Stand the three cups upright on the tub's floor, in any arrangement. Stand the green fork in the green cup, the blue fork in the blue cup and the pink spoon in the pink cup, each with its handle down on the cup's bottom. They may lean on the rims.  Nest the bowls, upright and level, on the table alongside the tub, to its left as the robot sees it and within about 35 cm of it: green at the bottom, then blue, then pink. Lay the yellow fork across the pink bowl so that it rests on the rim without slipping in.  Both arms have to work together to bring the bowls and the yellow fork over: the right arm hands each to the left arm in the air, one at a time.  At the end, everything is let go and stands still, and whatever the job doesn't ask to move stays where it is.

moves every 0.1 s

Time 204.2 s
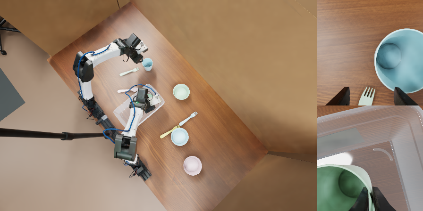C577 R491772316534590526542510410006 L469765394534593517561492421043

R502499500
hold
hold
hold
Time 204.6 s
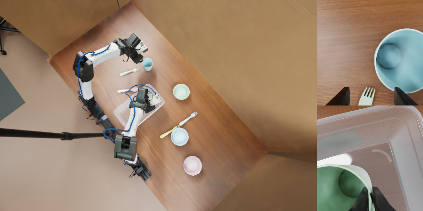C577 R492772315535590526542510410006 L469765394534593517561492421043

R500500500500500501526 L505501502500502498500
R500499500500500501526 L511501505500502496500
R498493500500500501517 L518507506500503494500
R497487499 L522513507500504494500
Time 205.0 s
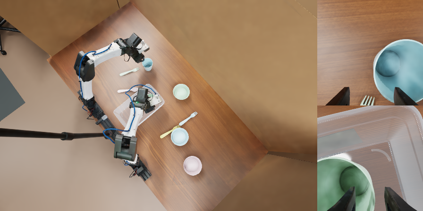C577 R492772315535590525542509410030 L471765396536592518561491421043

R494474499 L519519505499503496500
R493460504503500500500 L516522503498503497500
R493449503506500499500 L511517502
R494442498508500499500 L509512501
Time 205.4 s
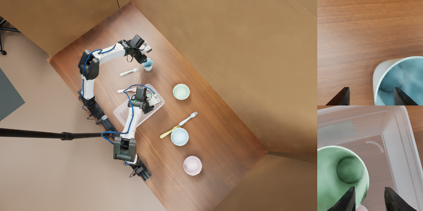C577 R489766312533592520543504410030 L476773398538591516560489421043

R501444483508501499512 L506505500
R506448472508501499512 L505501500
R512460461506501499520 L504500500
R515474452504500500515 L504500500
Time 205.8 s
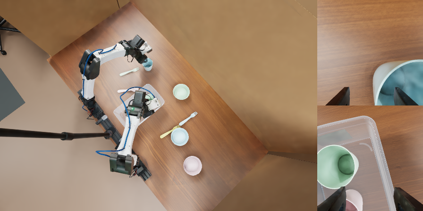C577 R491752302535590526541510409052 L476774399539591516560488421043

R514487450501499501511 L504501500500501499494
R510492454500498501505 L504501499500501499494
R506492463500497501500 L503501499500501499491
R504493469500496502500 L503500499500501499493
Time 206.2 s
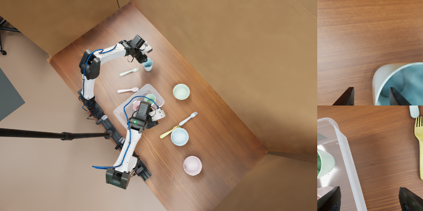C577 R496749289537590525540509409059 L477774399540590516559488420035

R502494478501496502500 L502500499500501500488
R500495483501497502500 L501501499500500500491
R497497490500497502500 L501501499500500500474
R496498494500498502500 L500500499500500500477
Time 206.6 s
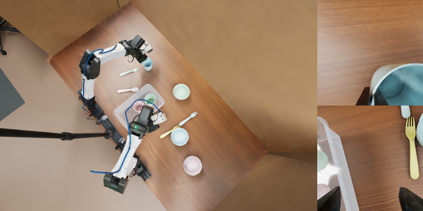C577 R497748283536590525541509409059 L477774399540590516559488420005

R496499496 L500492499500500500495
R497498496 L500484499
R497498496 L499463497
R497498496 L498445496
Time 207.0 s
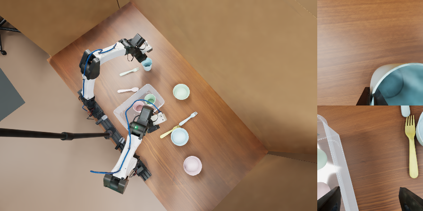C577 R497748283535590525542509409059 L476770397537592513559487420005

R497498498 L494432481503498498496
R498499499 L490424466505496496496
L484426449505495496496
L478437440505493496496
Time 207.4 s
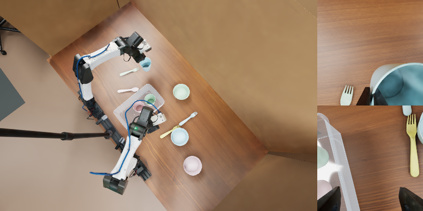C577 R496747283534590526542510410059 L476750385541590514558487419005

L470459433502491499496
L466473432500490502496
L465480432500490502496
L465482433501489501496
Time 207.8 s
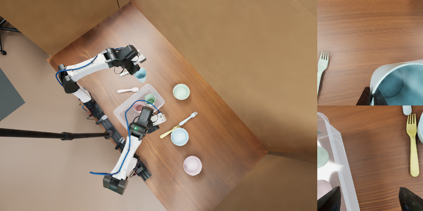C577 R496747283534590526542510410059 L470740363540590515559487420005

L464485433501488501496
L464488433502487501496
L465493435502486500496
L465496437502485500496
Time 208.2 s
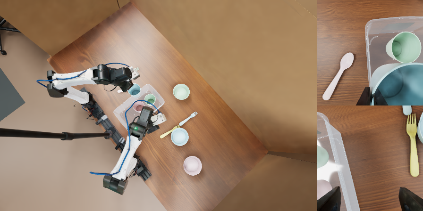C577 R496747283534590526542510410059 L460735332539591515560488421005

L465501440502484500496
L467504442503483499496
L469515447503483498496
L472523452503483497496
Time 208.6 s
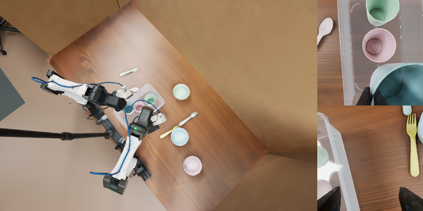C577 R496747283534590526542510410059 L451737306536592517562490422005

L479534475503484497496
L487542495503485497496
L493545508504488497496
L493543511504492499496
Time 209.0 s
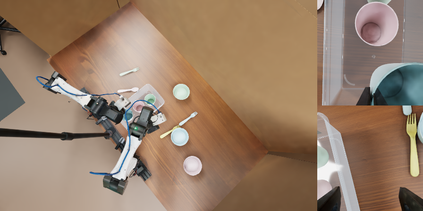C577 R496747283534590526542510410059 L448751299536591520569488428005

L494540512504495499496
L494540512504496499496
L493540512505496500496
L493541513505496501496
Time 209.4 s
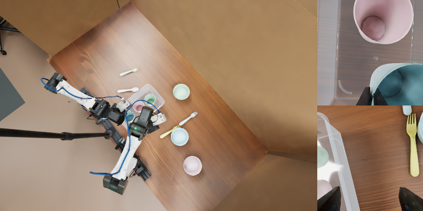C577 R496747283534590526542510410059 L448763298538591519570486430005

L493534513505497501496
L492527513506497502496
L493515513505497501496
L494509513505497500496
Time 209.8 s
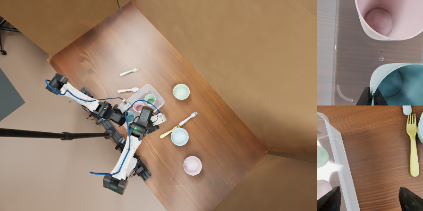C577 R496747283534590526542510410059 L448770298536591520570488430005

L494506512505497500496
L494505512505497500496
L495504512504497500496
L495504512504497500496
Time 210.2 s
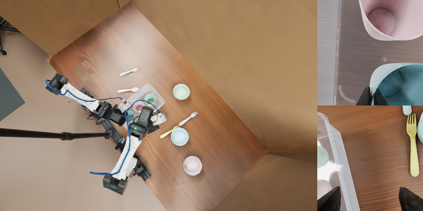C577 R496747283534590526542510410059 L447771299536591522570489430005

L496503510503498499496
L498500506502498499496
L499498503
L500497502
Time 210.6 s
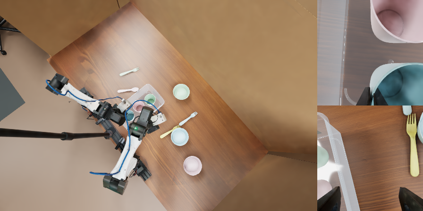C577 R496747283534590526542510410059 L446772301536590524571491430005

L500498501
hold
hold
hold
hold
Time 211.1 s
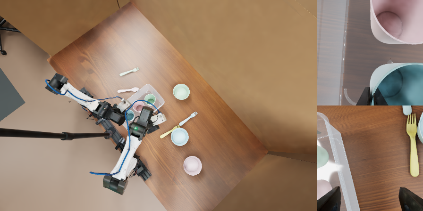C577 R496747283534590526542510410060 L447771301536590524571490431005

L499499500500500500526
L499499500500500500526
L498490498500500500517
L496482496
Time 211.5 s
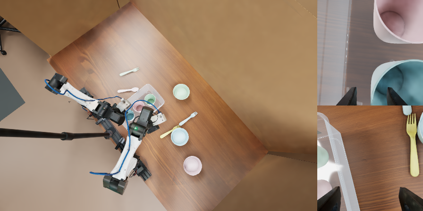C577 R496747283534590526542510410060 L445771302534590526572492431030

L498461492499500499500
L503440485497501496500
L508442508493505501500
L509454534490509507500
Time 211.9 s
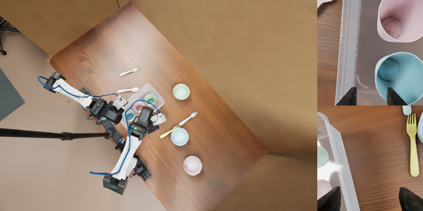C577 R496747283534590526542510410060 L443756305531592525573494432030

L507479557489515515500
L507496561487522518500
L508508561485528520507
L510515561484531521507
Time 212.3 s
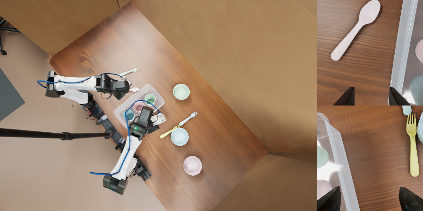C577 R496747283534590526542510410060 L442756331510599513572502430035

L514518561483532519507
L516519564483531516500
L516521567483529514500
L516524570484527513500
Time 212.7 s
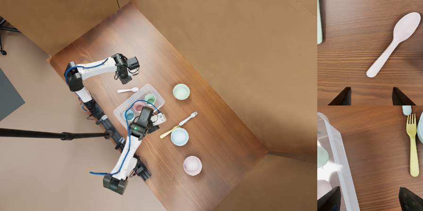C577 R496747283534590526542510410060 L444763355486599496556505417040

L516528570486526513500
L515531570488524512500
L512533559491519509500
L509533551494515505500
